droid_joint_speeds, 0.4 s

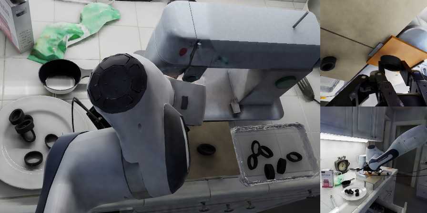R joints 54 47 -58 -100 12 143 61, 729 -11 109, 29 -46 -84, 85 53 0, 31. Camera 457 198 709, 41 -27 -87, -12 -96 25

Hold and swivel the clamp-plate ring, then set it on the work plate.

[0.01, 0.03, -0.01, 0.00, 0.04, 0.01, -0.02, 1.00]
